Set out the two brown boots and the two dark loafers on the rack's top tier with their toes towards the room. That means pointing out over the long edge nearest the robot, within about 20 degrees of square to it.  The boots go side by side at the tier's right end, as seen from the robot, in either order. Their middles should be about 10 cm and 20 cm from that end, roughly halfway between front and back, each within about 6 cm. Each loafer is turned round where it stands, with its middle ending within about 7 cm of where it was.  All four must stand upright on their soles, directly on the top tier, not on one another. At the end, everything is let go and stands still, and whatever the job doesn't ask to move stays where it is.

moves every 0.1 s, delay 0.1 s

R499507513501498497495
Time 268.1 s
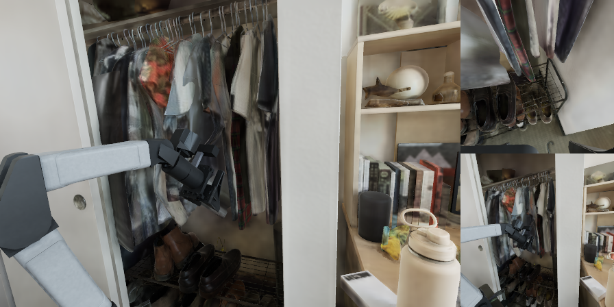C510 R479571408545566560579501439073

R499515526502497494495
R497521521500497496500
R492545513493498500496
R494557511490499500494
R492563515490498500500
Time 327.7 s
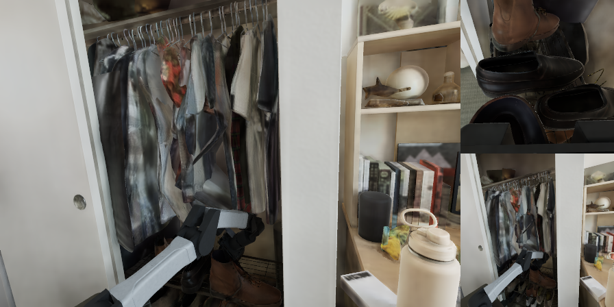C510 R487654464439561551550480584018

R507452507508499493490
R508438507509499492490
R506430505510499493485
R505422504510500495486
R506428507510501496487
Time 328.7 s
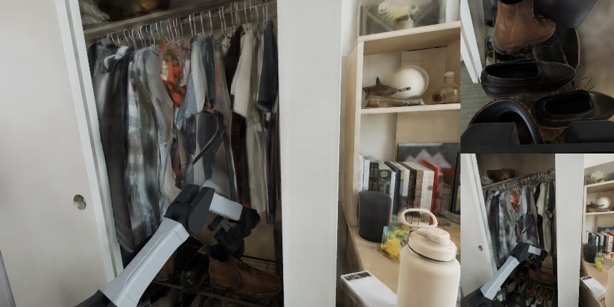C510 R485645460445562556552473581013

R505452494502518511490
R511451494502519511490
R516452494502521512490
R523455494503522511490
R526458493502523511490
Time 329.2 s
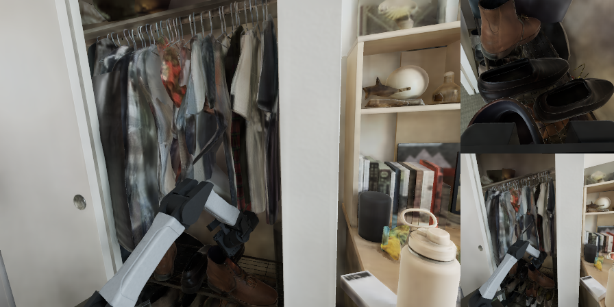C510 R486645456452559565567477570013

R530460493502524512490
R533461495502525512490
R537460498503526512490
R539459500503526511490
R540458504504527511490
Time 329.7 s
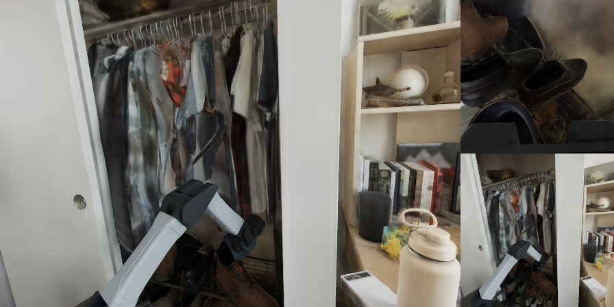C510 R498646454470555578587483546013

R541460506504528511490
R541462509505529512490
R541467510504529512490
R541472512504530512490
R542477514504530511490
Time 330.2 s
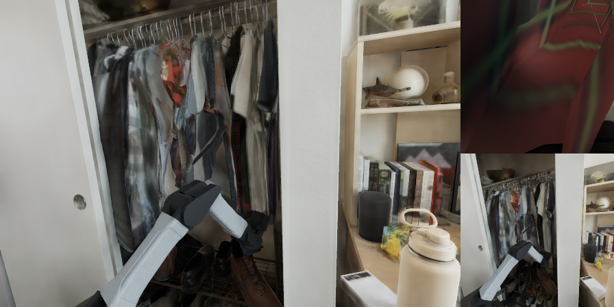C510 R511642456491551586597484519013

R546479518505531509490
R547480521505531508490
R548479522505532506490
R548477524506532505490
R546474527507530504490
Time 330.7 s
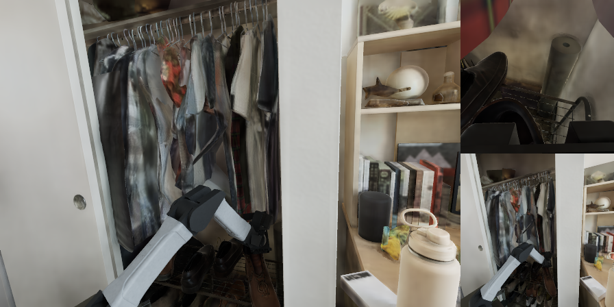C510 R527645460522552582597489481013

R542472527508527503490
R535471523508523503490
R529470524509518502490
R523469527509512501490
R519467529509509500490
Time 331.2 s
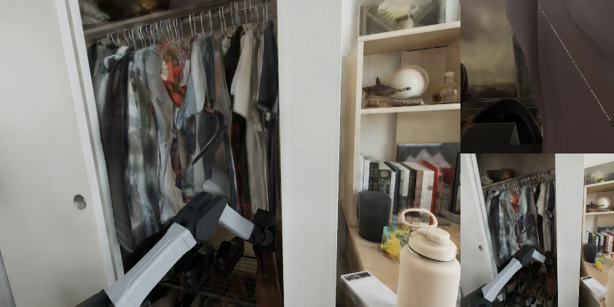C510 R537648463540554574590489459013

R516465528510506500490
R514464527511505500490
R512465526510505501490
R511466524510505501490
R511467524509505501490
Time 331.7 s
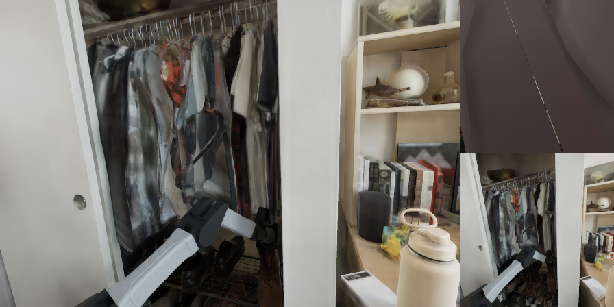C510 R541648468545553572588488454013

R510467521509504501490
R508466519510504501490
R507465518510503501490
R506465518510503501490
R506465518510502501490
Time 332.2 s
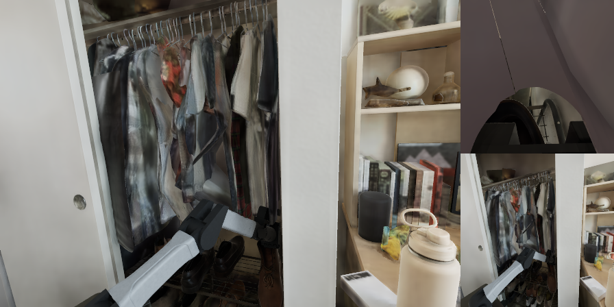C510 R542648469546554571587487453013

R505465518510502501490
R504467516509502501490
R503473511507501501490
R503483505504501501490
R502490500
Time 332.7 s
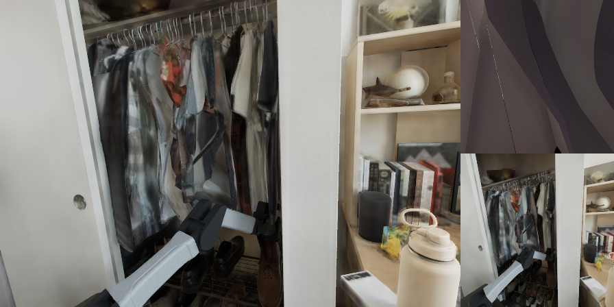C510 R543642474547548574586492450013

R503492499
R503491499
R504491500
R504491500
R503491500
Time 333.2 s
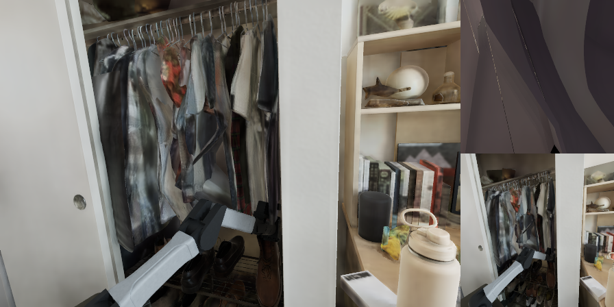C510 R542642473547549573586493450013

R503492501
R502492501
R502492501
R501493501
R501493501
R501493501
R501493501
R501493501
R501494501
R501494501
R501494501
R501495501
R500497501
hold
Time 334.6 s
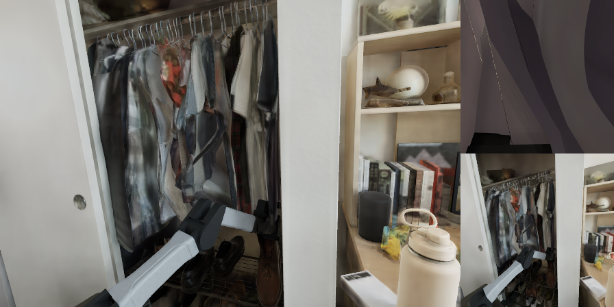C510 R543640474547548574586493450013

hold
R500502499
R500502499
R500502500
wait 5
R501508498500504503490
R501514497500508507490
R502520497500509507490
R503527498500508506490
R501534495498506505490
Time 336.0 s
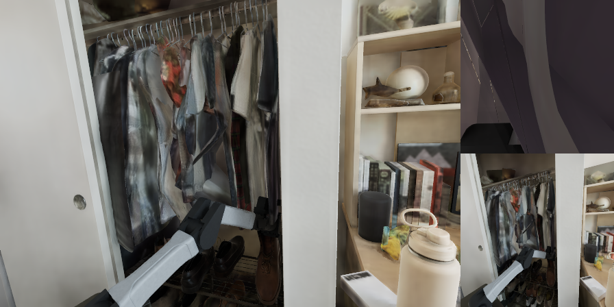C510 R544635475549546574584496446013

R499546493496504506490
R496559491494503507490
R495563492494503507490
R494562490494503507490
R494559491494503507490
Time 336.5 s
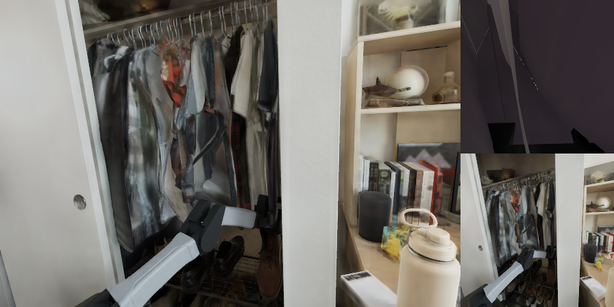C510 R546636476550544574584496445013

R496555494494503506490
R497553496494503505490
R496552496494503505490
R494551494494503505490
R492551493494502505490
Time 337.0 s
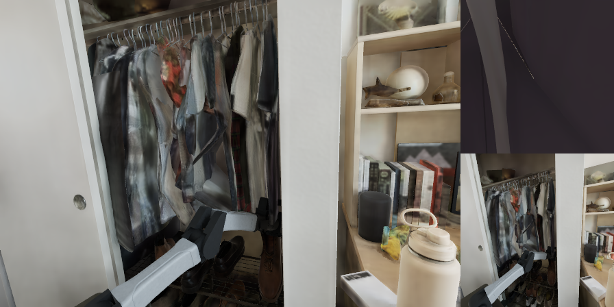C510 R547638477551545573583496444013

R491550492494502506490
R491549493494502506490
R491548493495502506490
R491549493495502505490
R490547493495501505490
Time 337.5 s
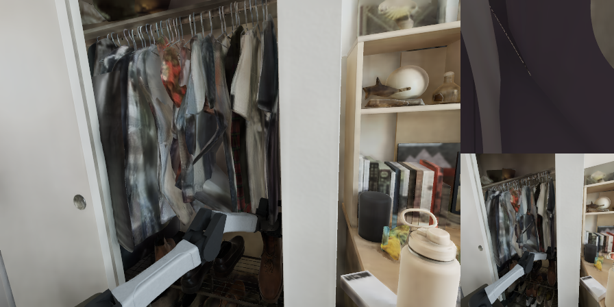C510 R547640477552545573582496443013

R490540493495501505490
R491532493495500505490
R493531492495500505490
R493530493496500505490
R493529493496500505490
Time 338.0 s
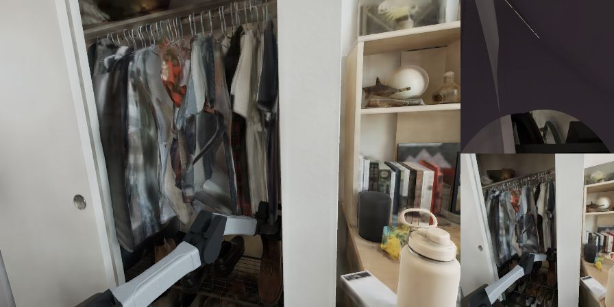C510 R547643478552545572582496443013

R494528492496500505490
R495528491496501505490
R495527491496501505490
R495526491496501504490
R496526491496501504490
R496527491496501505490
R495525491496500504490
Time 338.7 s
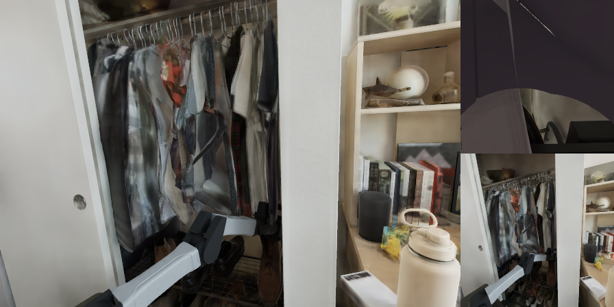C510 R546643478552545573582496444013

R495525491496500504490
R496525490495501504490
R496524489495501504490
R496524490495501504490
R496524489495501504490
R496524489495501504490
R496524489495501504490
R496524489495501504490
R496524489495501504490
R496524489495501504490
R500500500500500500490
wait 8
R502501499500500500528
R504500498501500499528
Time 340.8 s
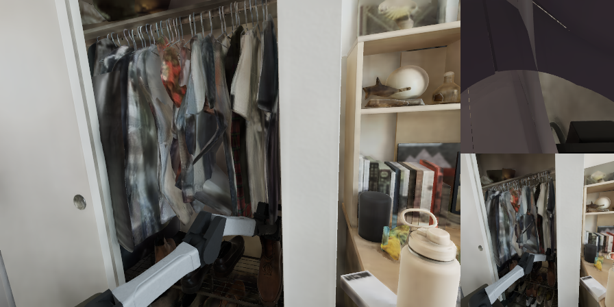C510 R545643479552544573583497444014

R505490500502500498525
R510467504504500495500
R500500500500500500500
hold
R501497500
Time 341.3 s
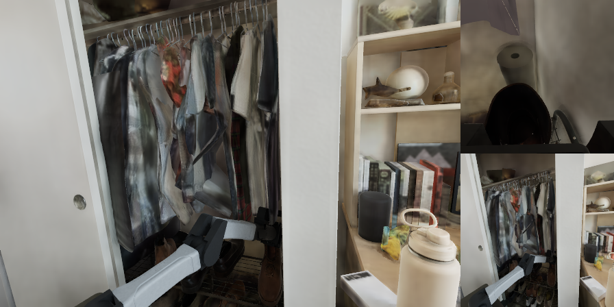C510 R542652477548551571582502443040

R503493502
R504487504502499496500
R504487504502499496500
R504487503501499496500
R504486503501499496500
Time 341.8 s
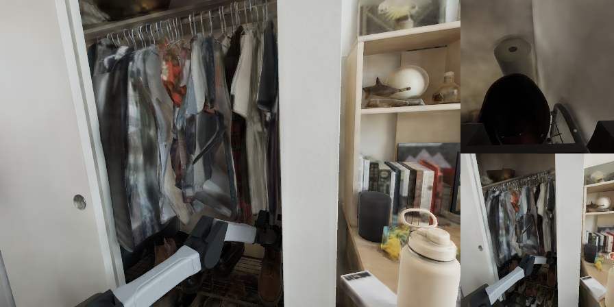C510 R542654476548551571582503442040

R504486503501499496500
R504486503501499496500
R504487503501499496500
R504487502501499496500
R504487502501499497500
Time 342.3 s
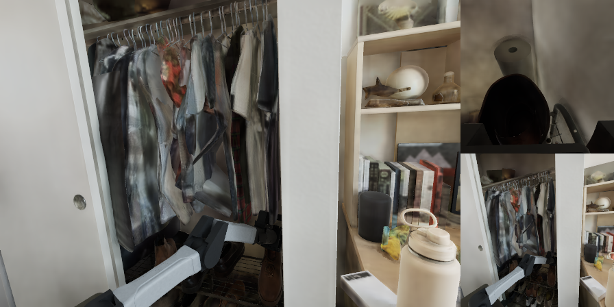C510 R543654477548550572582504442040

R503486502500499497500
R503486502500499497500
R503486502500499497500
R507475502501500496500
R511463503503500495500
R514452504504500494500
R517441506506501492500
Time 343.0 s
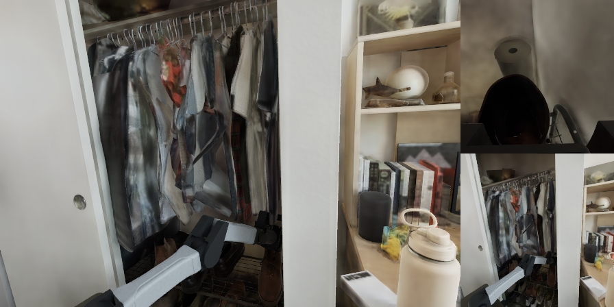C510 R543654476548550572582503442040

R520426503506501492500
R520428504507501492500
R520431506508501492500
R520425503507501493500
R513428501505500495500
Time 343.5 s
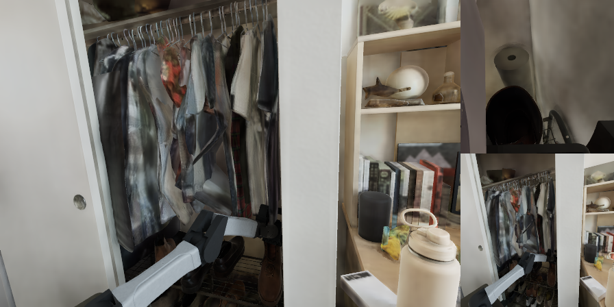C510 R544647475549550571582502442040

R509423502504499495500
R510425506507499494505
R509433506507499494505
R506448503505499496500
R502460500502499498500
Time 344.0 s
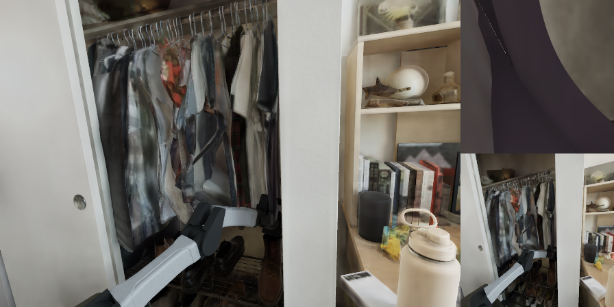C510 R545637473548553569582501442044

R501464499502499499500
R504460503504499497500
R507454506506499495500
R509450508507499494500
R509450508507499494500
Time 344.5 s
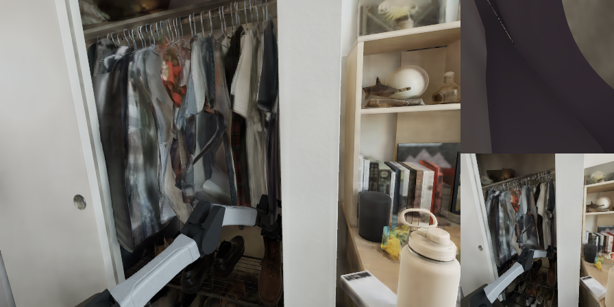C510 R542640471546559567582502442044

R509451508507499494500
R510451509508499494500
R509454508507499495500
R507465506506499496500
R506480504504500497500
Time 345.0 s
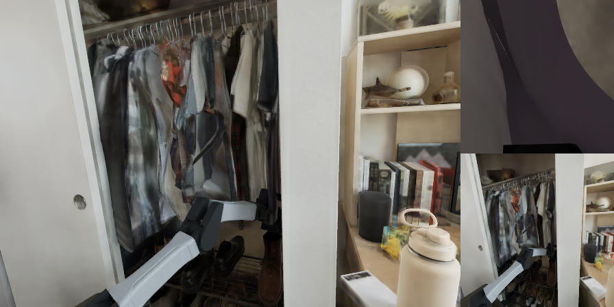C510 R544631472547555569582501443044

R503493503
R501501502
R500503502
R500504501
R500505501
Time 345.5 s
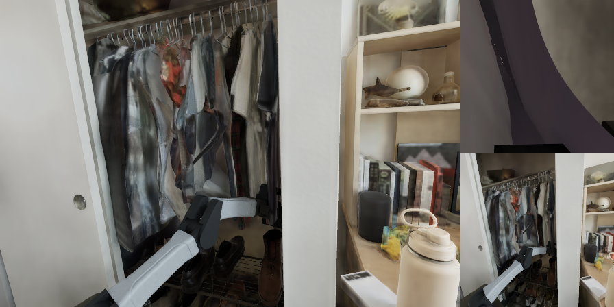C510 R545626473548551571582501443044

R499505500
R499506500
R499508499
R498508499
R498508499
R495490502501499498500
R491472504504498495500
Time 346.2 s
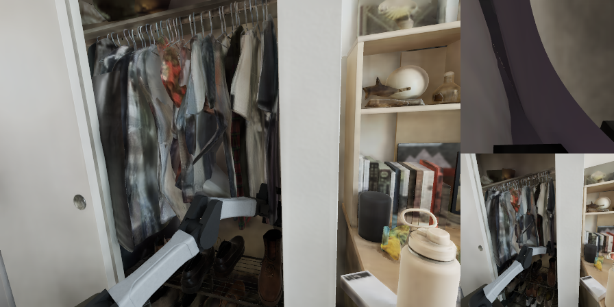C510 R546625474549549572582501443044

R483475498502497495500
R477474494502497495500
R472486491500496495496
R467503489498496497500
R465520484497495499495
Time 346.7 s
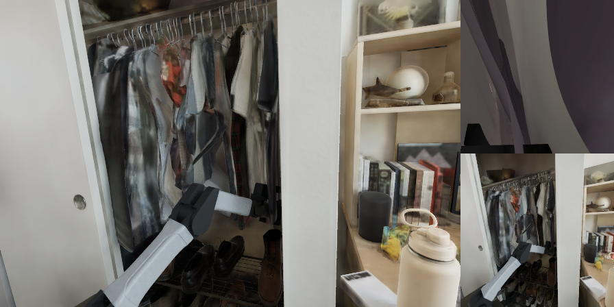C510 R541620472551543575583498445040

R464530480496495500500
R473521485496496501500
R473516488497496500500
R471509492499495498500
R466512491499495498500
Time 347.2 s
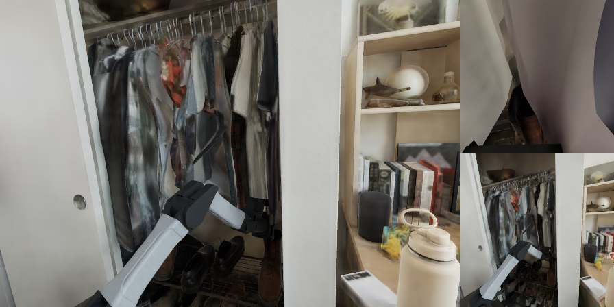C510 R531633464549545575585496447038

R462515494497494499500
R460517495497495499500
R460514497497495498500
R461512498497496498500
R462509499496497497500
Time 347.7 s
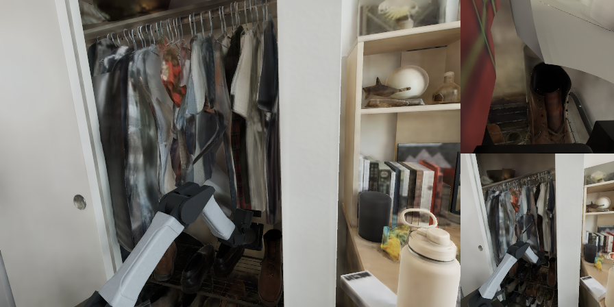C510 R517643463543547577589494454038

R463507499496498497500
R463505499496499496500
R463505499496499496500
R461503500496499496500
R459501501496499496500
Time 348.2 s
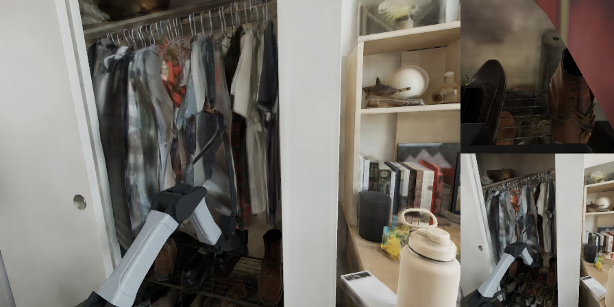C510 R502650464541549577590490458038

R457499503496499495500
R469495502497500496500
R470493502497500496500
R468492501497500495500
R462492502497500495500
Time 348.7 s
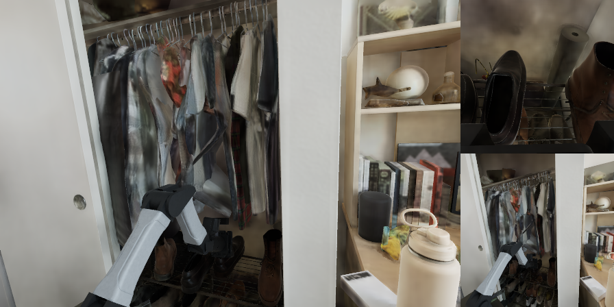C510 R487652467540551576591485462038

R469493501497500496500
R468492501497500497500
R468491499497500496500
R462492499496500496500
R469493498496500497500
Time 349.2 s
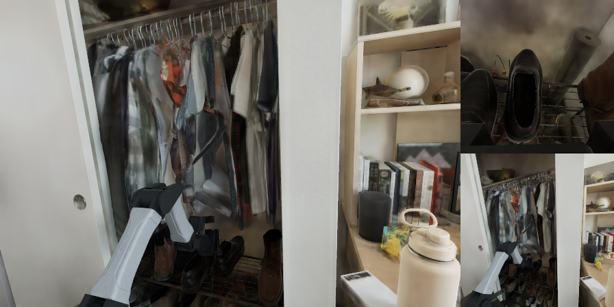C510 R473651470540552576592479467038

R468492500496500497500
R469490501497501497500
R465487505497501497500
R462488511499500497500
R467487516501500497500
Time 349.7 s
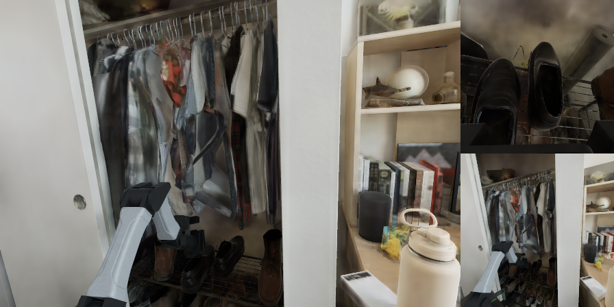C510 R457653470538557573592473473038

R476487516503501497500
R483494510501502497500
R492505502499503498500
R497512499499503499500
R500518496498503500500
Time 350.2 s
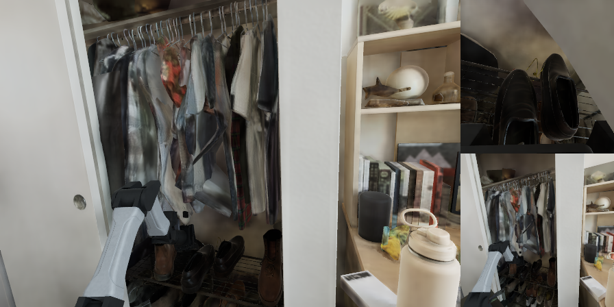C510 R451649476539553575592471473038

R500522494498502500500
R500520495
R500518496
R501518496
R501517496
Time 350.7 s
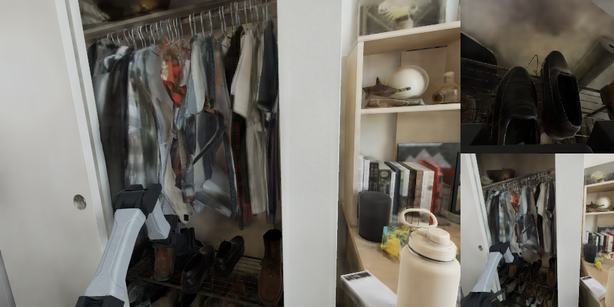C510 R451653476540553575592471472038

R501513496
R501510497
R500508498
R500508497
R500508497
R501509497
R501507497
